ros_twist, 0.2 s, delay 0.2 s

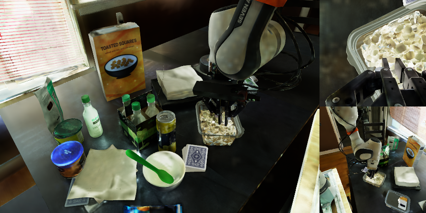R 359 -36 66, -12 1 -99, 99 11 -12, 16. Camera 206 496 533, 49 -63 -60, -81 -58 -5

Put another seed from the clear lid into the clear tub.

twist: {linear: {x: 0.000, y: 0.000, z: 0.000}, angular: {x: 0.00, y: 0.00, z: 0.00}}
gripper: {position: 0.029}
